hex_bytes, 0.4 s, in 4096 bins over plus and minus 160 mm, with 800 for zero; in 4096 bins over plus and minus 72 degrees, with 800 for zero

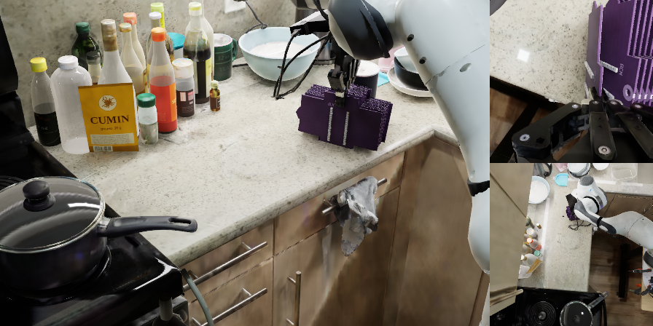R 208 651 1281, -4 100 -7, 49 8 87, 3. Camera 764, 0 54 84, 100 0 0

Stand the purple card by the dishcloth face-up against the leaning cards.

8017FB8027FF804805FEB
